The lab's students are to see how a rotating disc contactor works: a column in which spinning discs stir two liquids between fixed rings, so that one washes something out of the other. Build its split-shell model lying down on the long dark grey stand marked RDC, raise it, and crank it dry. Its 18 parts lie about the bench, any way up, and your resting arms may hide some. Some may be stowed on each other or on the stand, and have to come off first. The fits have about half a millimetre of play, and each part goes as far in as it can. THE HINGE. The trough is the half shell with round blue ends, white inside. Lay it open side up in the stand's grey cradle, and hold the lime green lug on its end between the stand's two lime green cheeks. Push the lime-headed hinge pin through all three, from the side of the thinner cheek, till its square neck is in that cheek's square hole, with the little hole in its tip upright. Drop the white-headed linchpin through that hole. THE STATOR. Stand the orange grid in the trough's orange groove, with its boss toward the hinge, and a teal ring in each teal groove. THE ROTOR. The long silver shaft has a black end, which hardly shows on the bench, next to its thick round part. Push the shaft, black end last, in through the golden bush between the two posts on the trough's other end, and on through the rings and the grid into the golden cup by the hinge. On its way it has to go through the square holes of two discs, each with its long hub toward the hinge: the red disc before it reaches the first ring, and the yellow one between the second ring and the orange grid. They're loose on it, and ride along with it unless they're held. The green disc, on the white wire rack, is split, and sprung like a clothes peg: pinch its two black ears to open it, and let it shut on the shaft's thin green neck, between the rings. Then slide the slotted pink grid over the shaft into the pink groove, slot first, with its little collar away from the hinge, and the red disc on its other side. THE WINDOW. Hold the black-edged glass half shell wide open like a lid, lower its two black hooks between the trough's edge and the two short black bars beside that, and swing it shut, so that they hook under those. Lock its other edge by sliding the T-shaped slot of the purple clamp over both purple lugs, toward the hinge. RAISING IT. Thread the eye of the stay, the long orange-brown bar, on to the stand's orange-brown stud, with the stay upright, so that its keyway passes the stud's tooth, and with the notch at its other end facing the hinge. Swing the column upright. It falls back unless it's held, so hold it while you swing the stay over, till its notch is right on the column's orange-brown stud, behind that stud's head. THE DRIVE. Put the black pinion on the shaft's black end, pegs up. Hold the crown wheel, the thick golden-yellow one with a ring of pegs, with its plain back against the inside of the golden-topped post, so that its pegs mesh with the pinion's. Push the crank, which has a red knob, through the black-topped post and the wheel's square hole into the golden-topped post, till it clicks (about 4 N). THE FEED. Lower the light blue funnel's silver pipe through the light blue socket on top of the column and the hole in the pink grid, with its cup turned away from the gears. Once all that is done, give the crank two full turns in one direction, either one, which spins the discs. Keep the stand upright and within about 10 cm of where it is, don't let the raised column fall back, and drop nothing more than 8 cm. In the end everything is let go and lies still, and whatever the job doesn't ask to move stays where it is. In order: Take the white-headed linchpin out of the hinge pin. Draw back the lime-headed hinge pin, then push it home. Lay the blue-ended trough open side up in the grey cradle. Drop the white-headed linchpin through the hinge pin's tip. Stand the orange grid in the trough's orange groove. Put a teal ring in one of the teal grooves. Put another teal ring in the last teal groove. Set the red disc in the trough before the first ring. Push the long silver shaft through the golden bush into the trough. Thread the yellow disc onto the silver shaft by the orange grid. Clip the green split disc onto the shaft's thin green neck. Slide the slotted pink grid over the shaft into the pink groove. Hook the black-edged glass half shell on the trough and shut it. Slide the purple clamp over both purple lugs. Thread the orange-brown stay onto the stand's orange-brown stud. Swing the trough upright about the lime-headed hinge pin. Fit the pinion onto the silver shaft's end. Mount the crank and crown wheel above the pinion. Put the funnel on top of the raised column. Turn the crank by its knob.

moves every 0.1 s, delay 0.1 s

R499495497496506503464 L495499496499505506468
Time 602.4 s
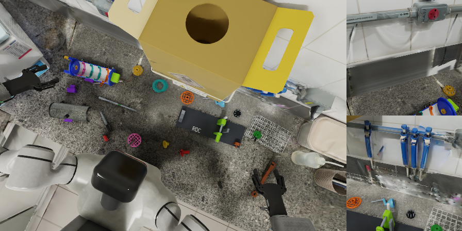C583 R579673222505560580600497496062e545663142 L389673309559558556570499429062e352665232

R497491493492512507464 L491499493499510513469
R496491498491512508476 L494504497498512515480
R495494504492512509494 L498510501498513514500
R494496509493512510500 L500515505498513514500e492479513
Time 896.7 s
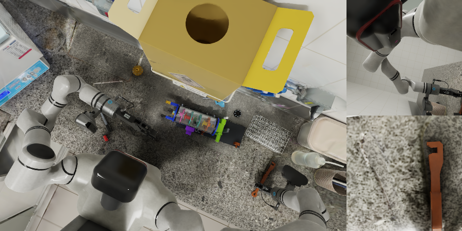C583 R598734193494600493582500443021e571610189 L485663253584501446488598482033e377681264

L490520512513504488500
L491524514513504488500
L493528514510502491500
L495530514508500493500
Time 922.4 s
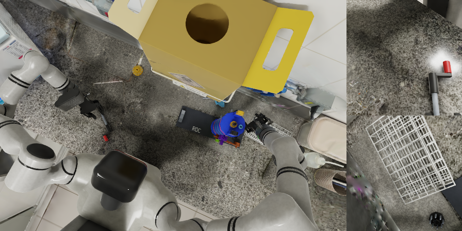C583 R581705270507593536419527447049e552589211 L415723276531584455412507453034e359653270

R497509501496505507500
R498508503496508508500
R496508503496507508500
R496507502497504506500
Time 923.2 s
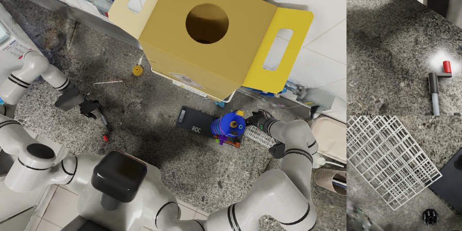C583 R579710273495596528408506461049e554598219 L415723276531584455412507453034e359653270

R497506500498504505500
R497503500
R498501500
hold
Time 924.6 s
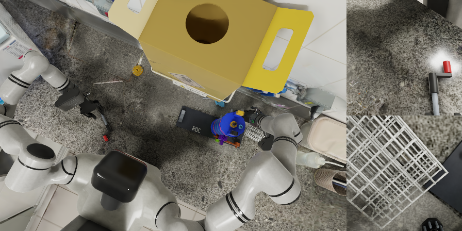C583 R576727278490596526406500466049e557612227 L415723276531584455412507453034e359653270

R500510503
R500508503
R499505501
R500504501
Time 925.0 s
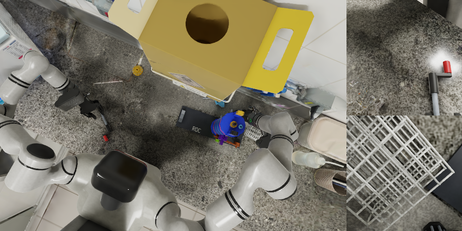C583 R576731279490596526406500466049e557615228 L415723276531584455412507453034e359653270

R500504501
R500505502
R500505502
R500505502
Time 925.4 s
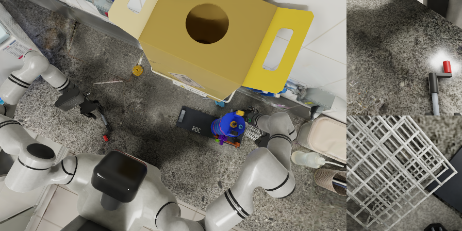C583 R576732279490596526406500466049e557617228 L415723276531584455412507453034e359653270

R500503501
hold
hold
hold
R500500500500500500460
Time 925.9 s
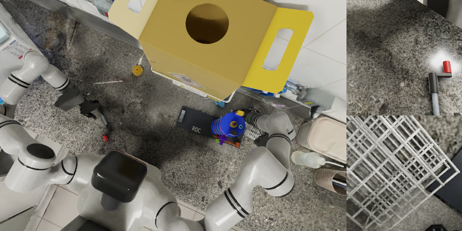C583 R576733279491596526406500466049e557617229 L415723276531584455412507453034e359653270

R500500500500500500460
R500500500500500500463
R500500500499500500467
R500500500499500500467
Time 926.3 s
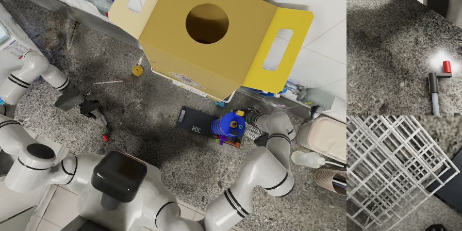C583 R576733280490596526406500466034e557617229 L415723276531584455412507453034e359653270

R501500500500499500467
hold
hold
hold
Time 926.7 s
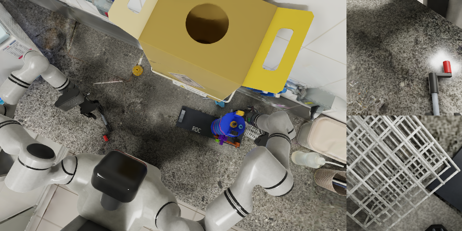C583 R576733280490596526406500465034e557618229 L415723276531584455412507453034e359653270

hold
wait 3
R500490500
R500481499
R501463500501503499490
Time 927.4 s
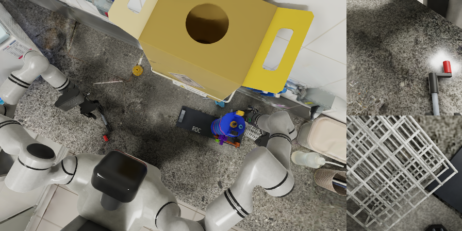C583 R576731279490596526406500465034e556615228 L415723276531584455412507453034e359653270

R502452498501506499490
R505443498501506499490
R504441495500506500490
R502440493500507500490
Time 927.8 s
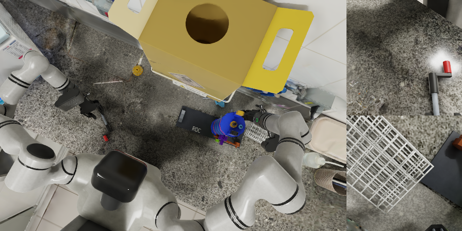C583 R577712277493596526404500473034e553602224 L415723276531584455412507453034e359653270

R500441493500507499490e490466474
R498441493501507499490e490469472
R497441492501507499490
R494441492501508500490
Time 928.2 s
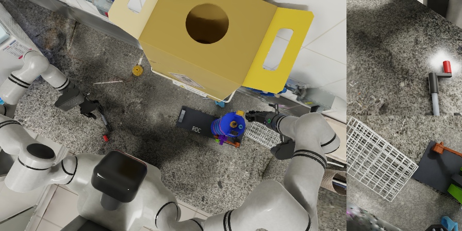C583 R577689273496597525401500485034e548588215 L415723276531584455412507453034e359653270

R491441494501507500490
R489442494501508499490
R486443494501509499490
R480444495501509499490e486485479
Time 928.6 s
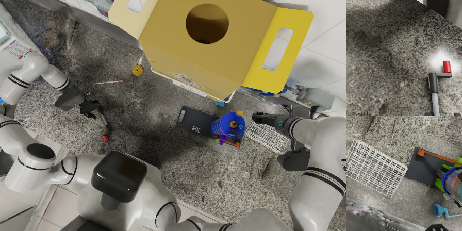C583 R574666269500597525400501499034e541579207 L415723276531584455412507453034e359653270

R477446495501510499490e486487481
R469451496502511499490
R463456497502513499490
R468477500501509499490
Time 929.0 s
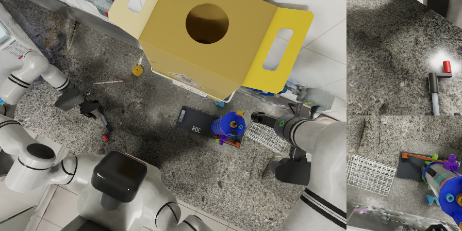C583 R564645266506597525402501518034e534574200 L415723276531584455412507453034e359653270

R480497502501505499490
R487505501500504499490
R489503502501503499490
R491503502501502499490
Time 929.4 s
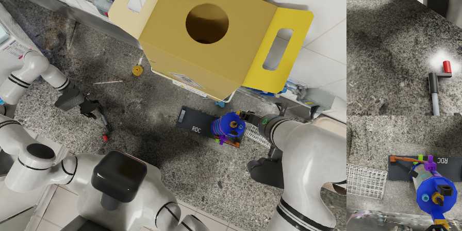C583 R555643266509596526404502527034e528571197 L415723276531584455412507453034e359653270

R494502501500502500490
R494502501
R494502501500502500490
R494502501
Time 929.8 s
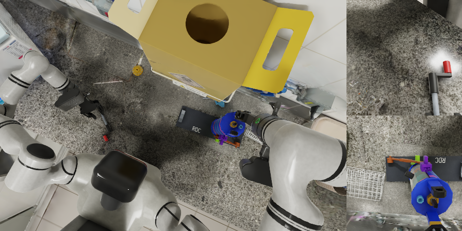C583 R553644266510596525405502530034e526571196 L415723276531584455412507453034e359653270

R494502501501502500490
R495502500
R497500500
hold
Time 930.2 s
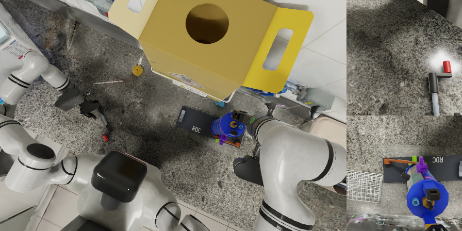C583 R551645267511596526406502533034e525570195 L415723276531584455412507453034e359653270

hold
hold
R499501498500492500490
R498503496500485500490
R497503496500483501490
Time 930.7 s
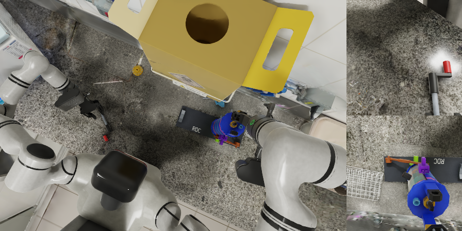C583 R551645266509596526403503525034e527571194 L415723276531584455412507453034e359653270

R497503496500482501490
R498502495499483501490
R498503494499483501490
R498502495500484501490
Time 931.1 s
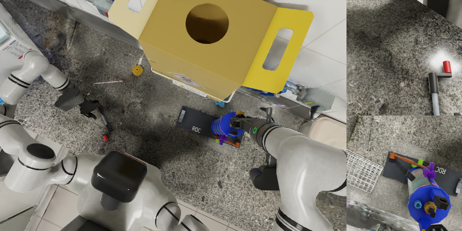C583 R550646264502596527400502498034e532572192 L415723276531584455412507453034e359653270

R498502495500485501490
R499502497500488500490
R499503498500491500490
R499506499500495500490
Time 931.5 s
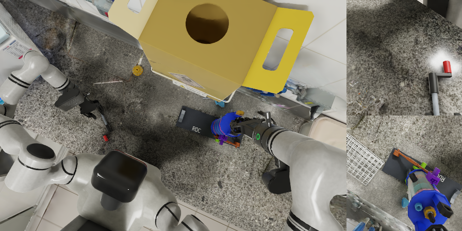C583 R549647262496596526403502478034e535573191 L415723276531584455412507453034e359653270

R499509499
R499508500
R500504500
R500504500e506502498
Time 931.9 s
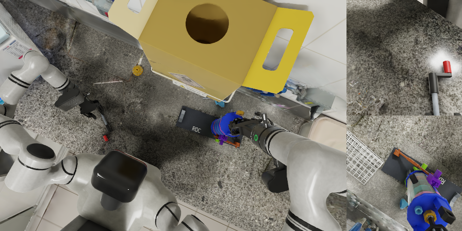C583 R549650262495596526403502475034e536574191 L415723276531584455412507453034e359653270

R500505500e506502498
R501505500
R500505501
R499505501
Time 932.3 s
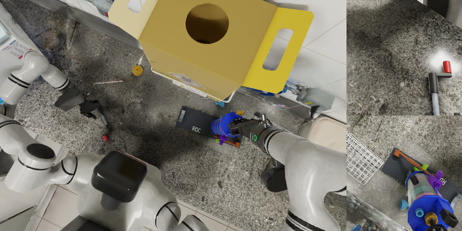C583 R549652262495596526403502475034e537574190 L415723276531584455412507453034e359653270

R499504500
hold
hold
hold
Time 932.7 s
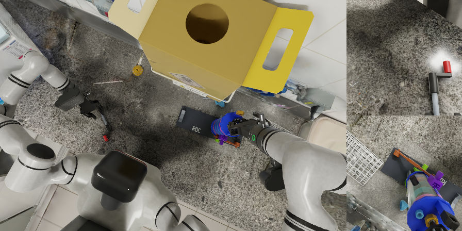C583 R549653262495596526403502475034e538574190 L415723276531584455412507453034e359653270

hold
R500502501
R500504501
R500505500
R500506500
R500505500500504501490
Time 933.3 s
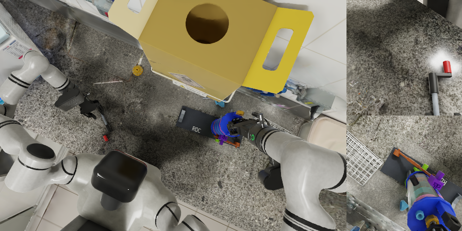C583 R549654262495596526403502475034e538574190 L415723276531584455412507453034e359653270

R500504500500508500490
R500503500500510500490
R500502500501510500490
R501502500500511499490
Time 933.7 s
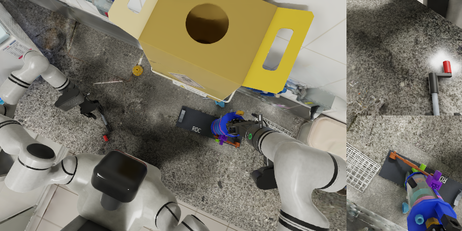C583 R549656262498596527401501487034e537574189 L415723276531584455412507453034e359653270

R500501501500511499490
R500501500500511499490
R500502500500511499490
R500502500500511499490
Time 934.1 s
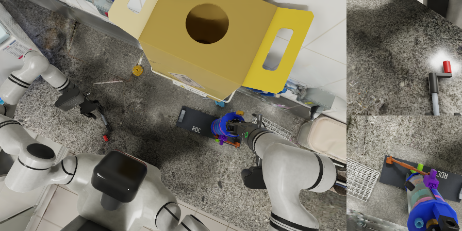C583 R550657262503596527400502505034e535573188 L415723276531584455412507453034e359653270

R500502500500511500490e497499499
R500501500501511500490e497499500
R500502500501511499490
R500501500500510499490
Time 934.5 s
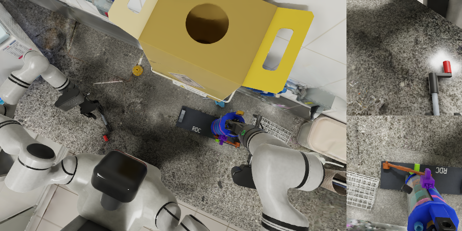C583 R550658262508596527403501523034e533572188 L415723276531584455412507453034e359653270

R500501500500509499490
R500503500500505500490
R499505500
R500505500
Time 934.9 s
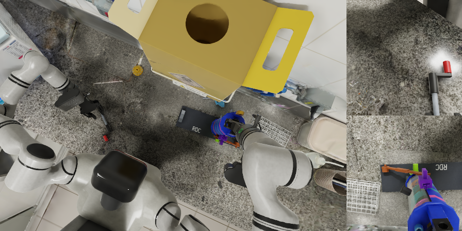C583 R550659262511596526406502533034e530571189 L415723276531584455412507453034e359653270

R500503500
hold
hold
hold
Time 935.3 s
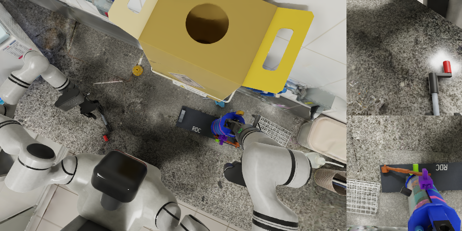C583 R550660262511596526406502533034e530571189 L415723276531584455412507453034e359653270

R500501500499500500514 L504500494503500503493
R500500500500500500508 L509500488506501507493
R500500500500500500506 L508499487508502509495
L507498490508502509500
R500492500 L507498491508503509500
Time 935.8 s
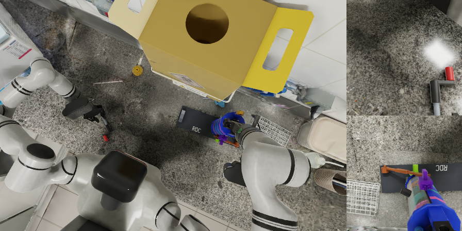C583 R550660262511596526405502533042e530571189 L418723271522590461412502453027e359652270

R500483500 L507498491508503509500
R499473501 L508499491508503508500
R499466501 L508501491508503508500
R498478501 L505501494505502505500
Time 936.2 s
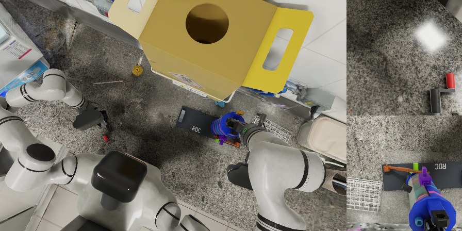C583 R550651262511596526406502533042e529571189 L421723266509595471411494455027e363651276

R492481498502506503500 L505506494505503505500
R486475496504513506500 L504513491506502508500
R480477499505515507500 L506517492504503504500
R475484501505515508500 L504520495502502501500
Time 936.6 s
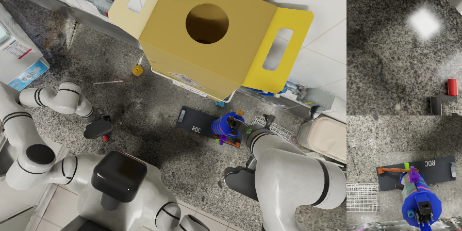C583 R547642261509596528411495545042e528570187 L422727263499598478411489456027e370653282

R472490504505515508500e498500491 L501517496
R471495505505515508500e498500492 L502512496
R471500507505514509500 L501507498
R469502509504515509500 L501502499
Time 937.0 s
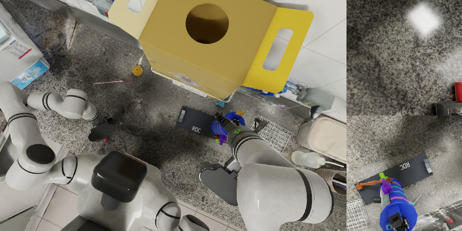C583 R535639263504594533426481564042e526570184 L422733261498598479410489457027e372658281

R469506509504515509500
R470508510504514509500
R470511511504514509500
R470513512503515509500
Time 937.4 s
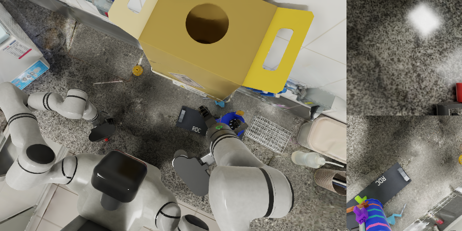C583 R523642267499592538446467578042e521569182 L423733261498598479410489457027e372658281

R471515512503515510500
R472517513503515510500e490499504
R483511508502508506500
R483512508501507505500
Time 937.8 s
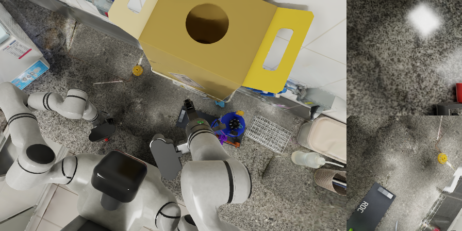C583 R511648272495590542469458585042e516568183 L423733261498598479410489457027e372658281

R478518512502512509500
R483514508501508506500
R485515509501509506500
R479520513501512509500
